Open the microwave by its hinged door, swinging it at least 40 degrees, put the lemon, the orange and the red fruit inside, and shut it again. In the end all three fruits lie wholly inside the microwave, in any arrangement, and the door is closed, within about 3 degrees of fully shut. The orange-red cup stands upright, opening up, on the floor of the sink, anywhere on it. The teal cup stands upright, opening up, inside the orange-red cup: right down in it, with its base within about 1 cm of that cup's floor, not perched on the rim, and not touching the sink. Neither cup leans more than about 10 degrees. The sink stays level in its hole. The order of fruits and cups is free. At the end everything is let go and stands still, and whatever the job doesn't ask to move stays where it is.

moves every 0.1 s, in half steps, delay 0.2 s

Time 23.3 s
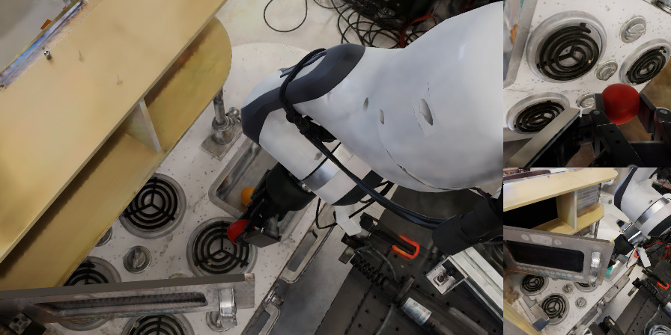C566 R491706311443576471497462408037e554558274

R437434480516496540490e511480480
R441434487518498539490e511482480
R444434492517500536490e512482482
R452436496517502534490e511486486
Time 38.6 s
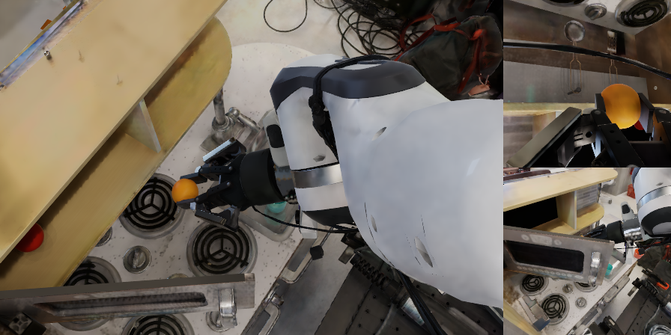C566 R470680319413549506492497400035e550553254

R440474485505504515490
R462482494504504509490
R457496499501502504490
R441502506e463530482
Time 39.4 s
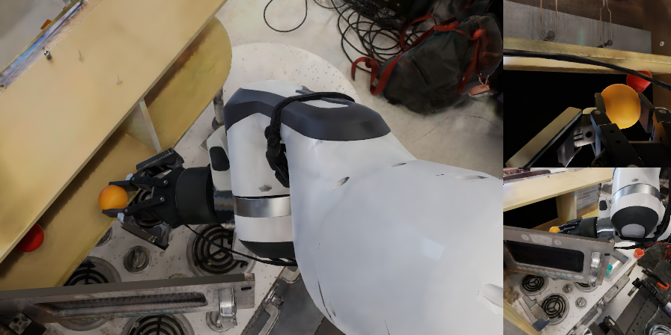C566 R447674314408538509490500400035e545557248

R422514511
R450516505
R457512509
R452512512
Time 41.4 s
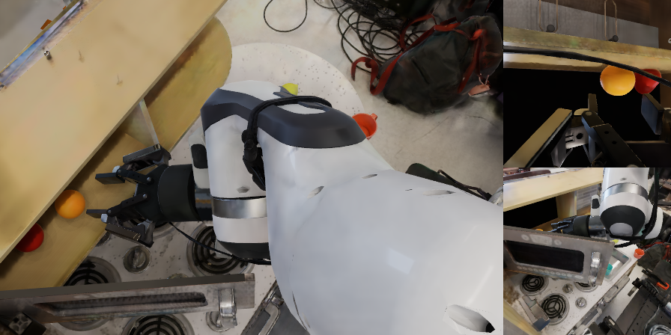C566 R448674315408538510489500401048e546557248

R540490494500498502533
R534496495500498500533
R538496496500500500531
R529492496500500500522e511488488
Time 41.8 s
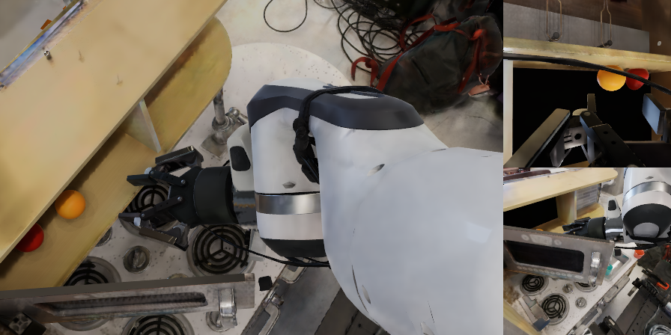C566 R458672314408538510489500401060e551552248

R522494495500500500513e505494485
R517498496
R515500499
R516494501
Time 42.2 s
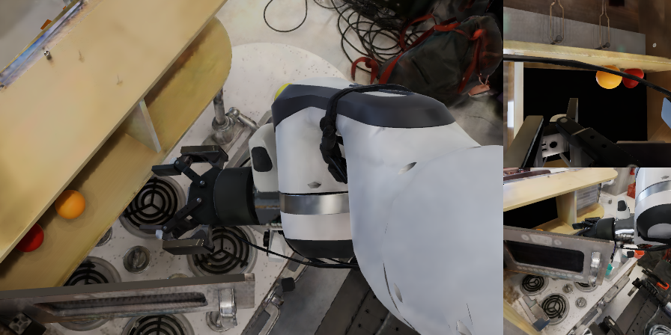C566 R463671313408538510489500401082e553550248

R516496500
R516496500e501498488
R510498500e493502484
R503500497
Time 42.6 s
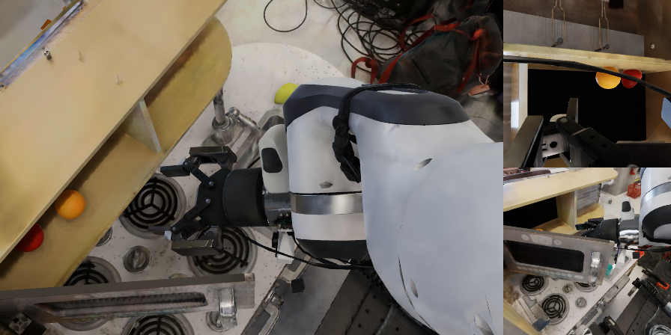C566 R466671314408538510489500401082e554549247

hold
R499498504
hold
hold
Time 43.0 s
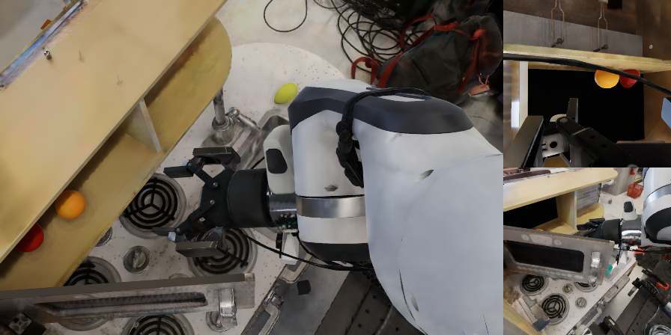C566 R466671313408538510489500401082e554549246

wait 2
R501504504e496504501
R508512520505496495500e489508506
R516526540509492488500e481516514
R526538559510490482500e474524525
R539550574511488476500e470532534
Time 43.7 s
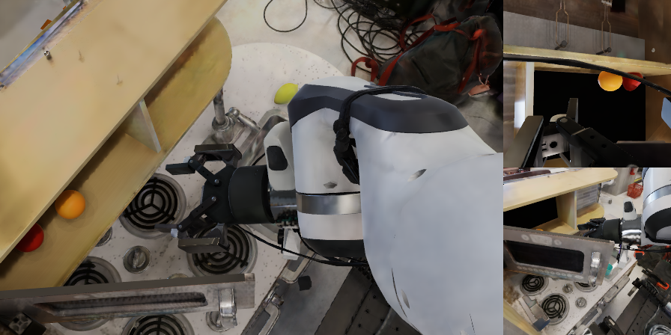C566 R468673317409541509492504400082e551552247

R555564586513484470500e466540542
R570574599514482464500e464546551
R591580608513482460500e466552560
R609584608512482456500e471556565
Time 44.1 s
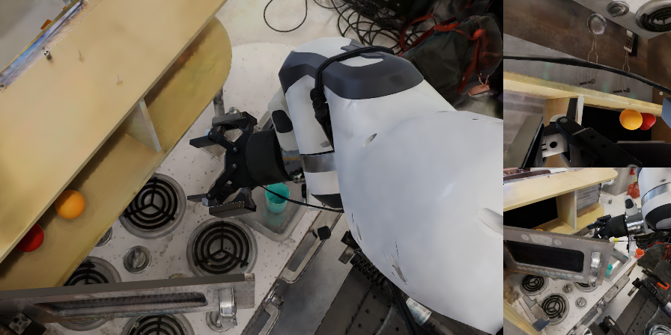C566 R479686335419559506504515401082e545559255

R626588606508480453500e478560571
R641586605506480452500e485564577
R650582599504482454500e493564578
R656576590502484453500e502562576
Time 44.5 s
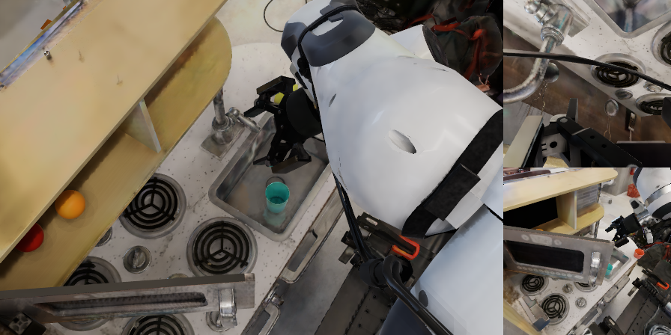C566 R506704357443582501523518404082e540571268

R655568575500484455500e507560571
R644558564498484461500e513556564
R630548551497486467500e514550556
R610536541496490472500e516540547
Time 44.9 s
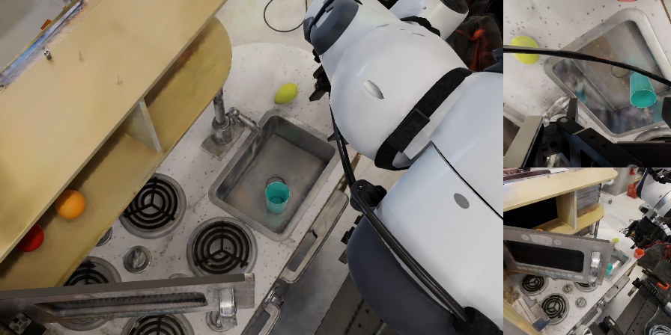C566 R539719373472596497539508408082e540584282

R580524528496492479500e513528534
R544514516499494487500e508516518
R515504507e505504507
hold
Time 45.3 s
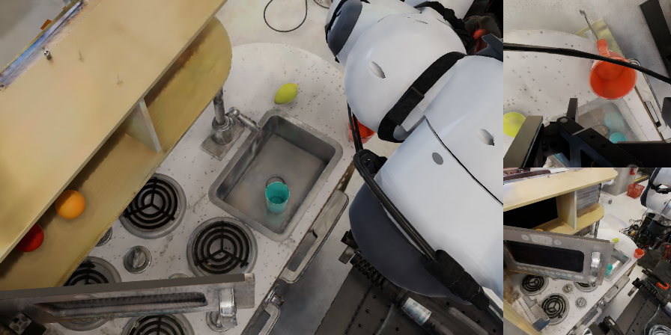C566 R557725379488599494545500411082e542590289

hold
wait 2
R496518499
R492538498
R494548499
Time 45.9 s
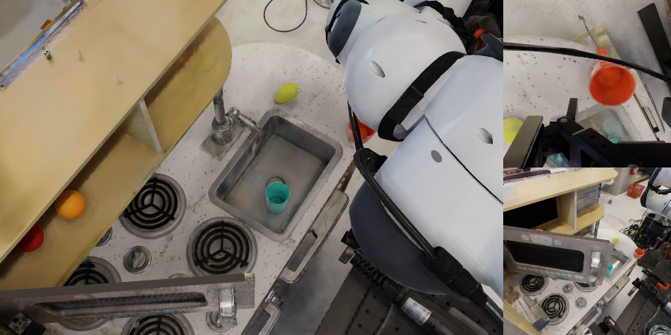C566 R557725379488599494545500411082e542592290

R496544501
R494536501
R493536503
R498534502
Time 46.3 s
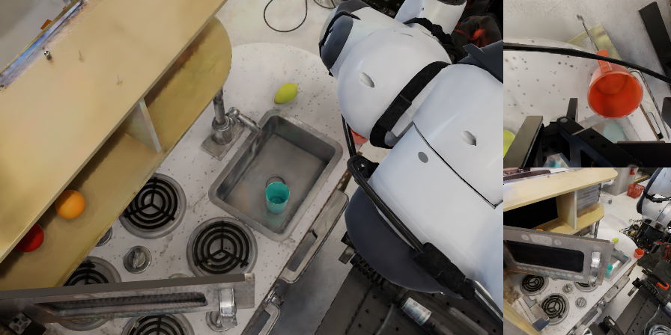C566 R555734378488599493545499411082e542597292

R498530502
R498514502500500502460
R499506504500500502460
R502500502500500502460
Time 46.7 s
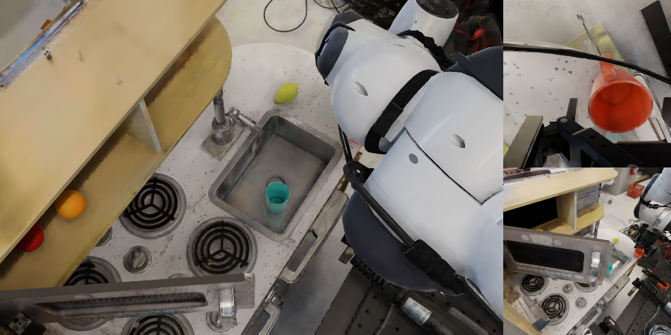C566 R555740378488599493545499411079e542600293

R500500500500500500460
R498500500500500500460
R498500500500500500460
R500482500500500500460
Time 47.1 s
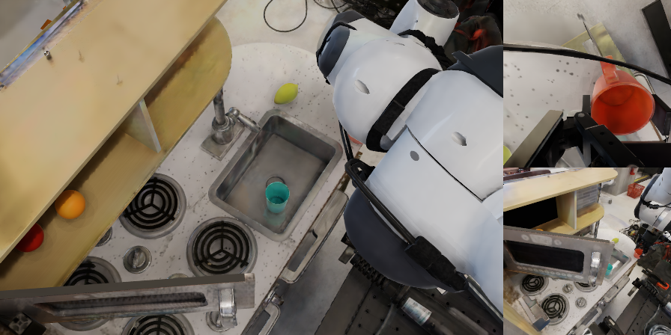C566 R555739378488599493545500411059e543600294

R500462500500500500460e505466495
R500440498e505448489
R501434496
R503462497
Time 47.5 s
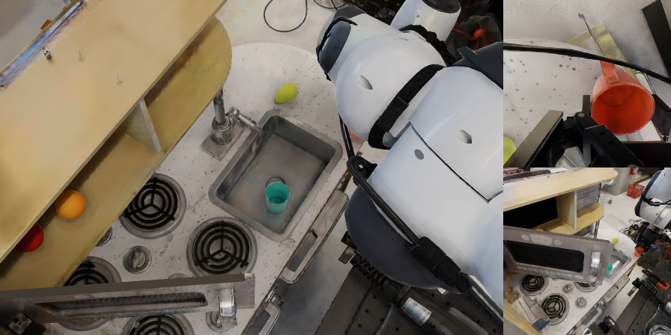C566 R554733379487599493545500411059e543597293

R501490494
R503504497
R504502501
hold
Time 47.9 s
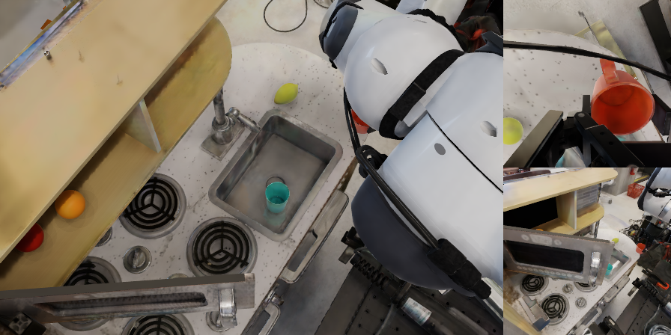C566 R555729378488599493545499411059e543592291

hold
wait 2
R475502491500504500490
R451504483500506500490
R429504476502508500490
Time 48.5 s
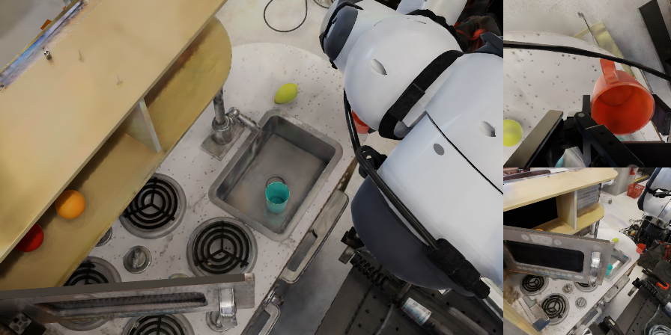C566 R554728378487599493544499410059e542592290

R431504477502510498490
R436504476500510500490
R458502485
R456504486502506500490
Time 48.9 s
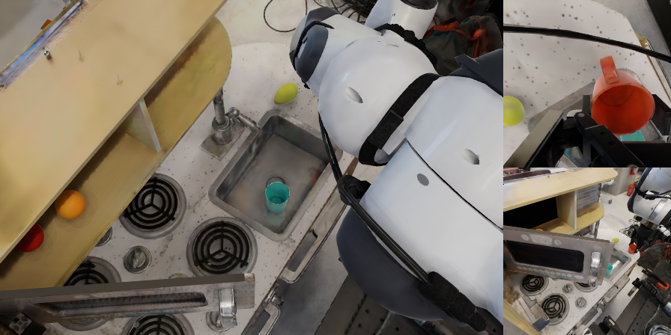C566 R539729373487599494538499408059e539592285

R449506483502508500490
R428506474500508500490
R449504481
R461518489500506500490
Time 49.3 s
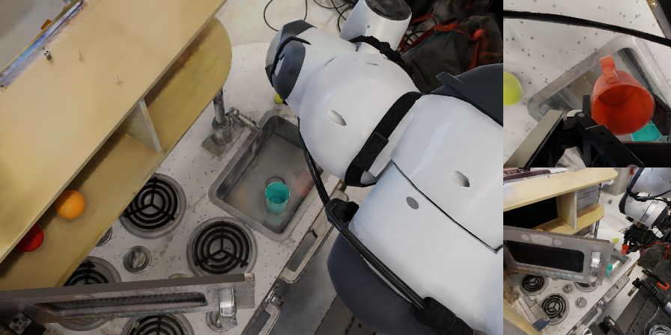C566 R528730369486599495534500406059e536592282

R459532489500508500490
R450536487502506500490
R469550491
R490562498
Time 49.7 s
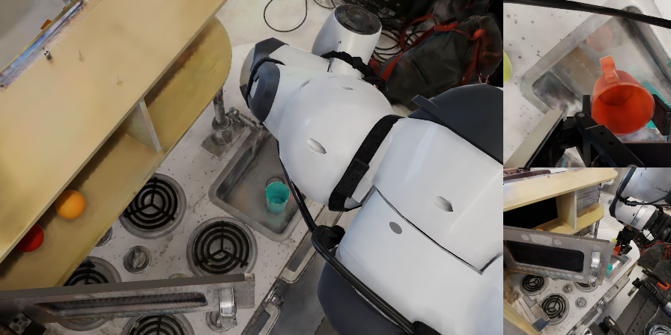C566 R519735366486599496530500405059e534596279

R499566504
R495566505
R493564503
R498562502
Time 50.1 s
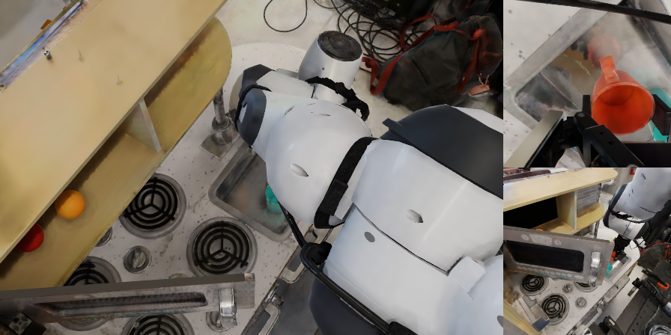C566 R518747365486599496529500404059e533605281

R500552502
R497522503
R497506503
R500502500500500500514
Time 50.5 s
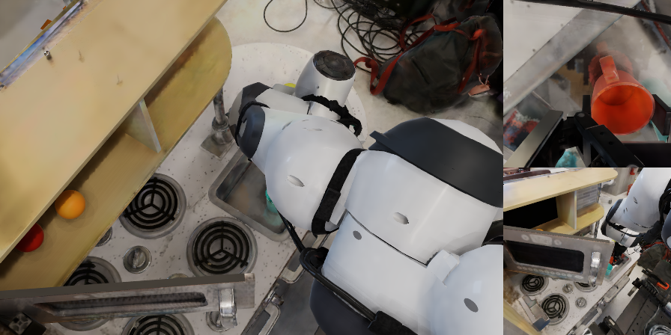C566 R517756365486599496529500404059e533612283

R500502500500500500511
R500488500500500500511
R500472500500500500505
R500446498
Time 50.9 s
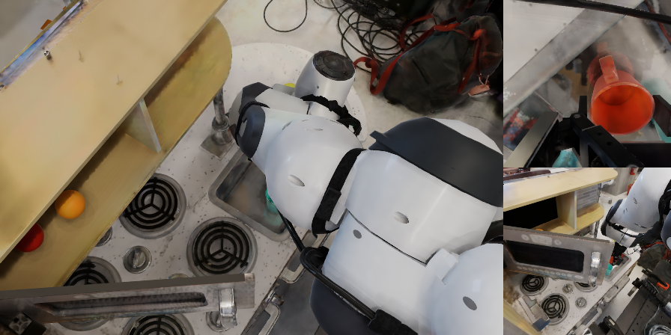C566 R517756366486599496529500404070e533611282

R501432494
R501424494
R505424495
R505454495
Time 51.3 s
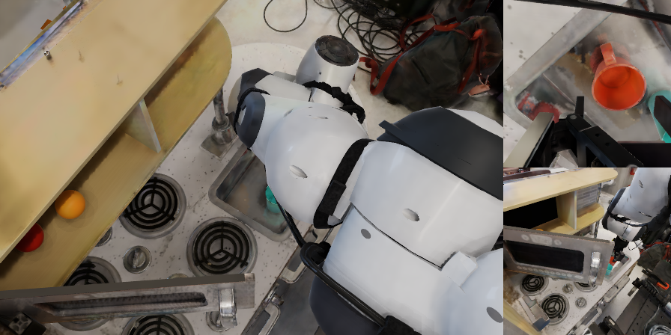C566 R517744366486599496529501404070e533604281

R504486493
R503508495
R502506498
R498498502
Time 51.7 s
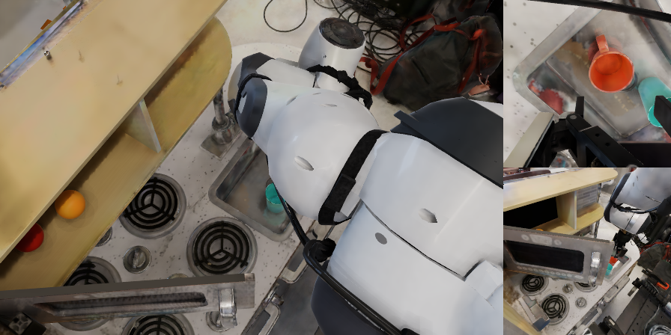C566 R518738365487599496529500404070e533598279

hold
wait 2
R497498477500508500500e503480497
R490494426500524500500e509440486
R480484379500530498500e519404478
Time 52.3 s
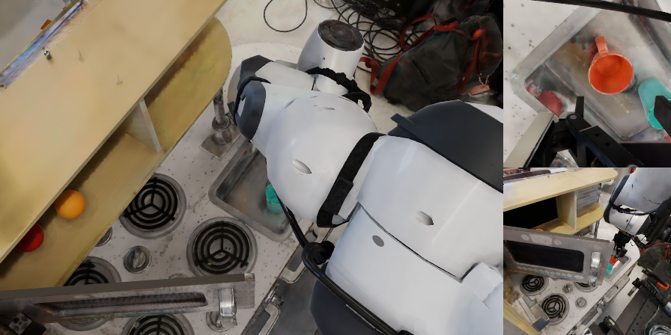C566 R517738364486599496527500404070e533595277

R482478387500520498500e521414478
R494486452500508498500e514458493
R508500502
R506506510
